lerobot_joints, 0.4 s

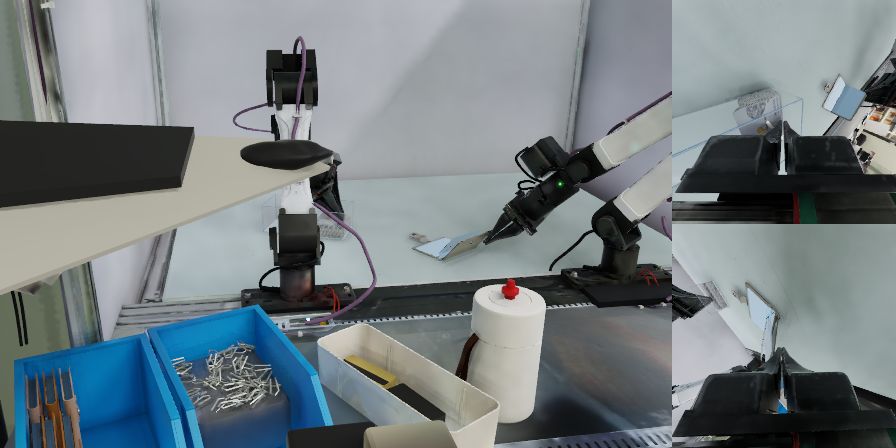R joints 38 52 12 -6 -9 82, 156 -111 44, 45 53 -72, -47 -54 -69, 0. L joints -4 117 78 -46 41 15, 345 174 46, 2 -66 -75, -37 -70 61, 0. Camera -1033 393 534, 93 -14 -35, -15 -99 0
{"right_j1.pos": 37.9, "right_j2.pos": 52.0, "right_j3.pos": 11.5, "right_j4.pos": -6.4, "right_j5.pos": -8.6, "right_j6.pos": 82.0, "right_grip.pos": 0, "left_j1.pos": -4.5, "left_j2.pos": 116.6, "left_j3.pos": 78.4, "left_j4.pos": -46.4, "left_j5.pos": 40.7, "left_j6.pos": 15.0, "left_grip.pos": 0}

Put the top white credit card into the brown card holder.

{"right_j1.pos": 37.9, "right_j2.pos": 52.0, "right_j3.pos": 11.5, "right_j4.pos": -6.4, "right_j5.pos": -8.6, "right_j6.pos": 82.0, "right_grip.pos": 0, "left_j1.pos": -3.2, "left_j2.pos": 117.1, "left_j3.pos": 78.8, "left_j4.pos": -46.6, "left_j5.pos": 40.6, "left_j6.pos": 14.7, "left_grip.pos": 0}
